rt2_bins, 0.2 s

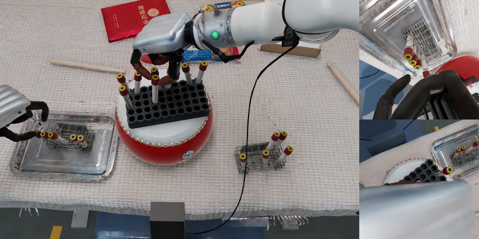R 365 47 243, -38 24 -89, 44 90 5, 14, tips -12 96 117, -29 110 147, -27 73 82, -42 76 72, -57 80 60. L 326 321 117, -2 -50 -86, 83 -49 27, 28, tips 8 97 123, 28 123 146, 27 80 87, 42 86 73, 58 86 61. Camera -12 -17 722, 51 3 -86, 2 -100 -2

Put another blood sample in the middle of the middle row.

0 130 145 125 129 122 142 255 128 128 128 128 128 128 128 128 128 128 128 128 128 128 128 127 140 118 130 130 133 169 128 128 128 128 128 128 128 128 128 128 128 128 128 128 128
